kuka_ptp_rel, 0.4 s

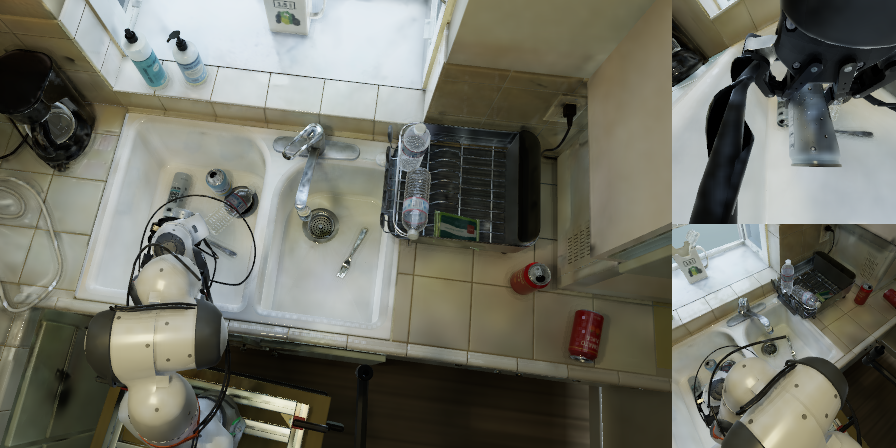R joints -19 17 35 -152 -22 190 39, 470 228 -78, 32 33 -89, -2 -93 -36, 58. Camera 175 -305 1289, 29 6 -96, 21 -98 0

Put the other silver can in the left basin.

PTP_REL {A1 -0.55, A2 12.11, A3 3.68, A4 10.09, A5 -0.21, A6 -12.07, A7 -8.75}
GRIP(56.8)
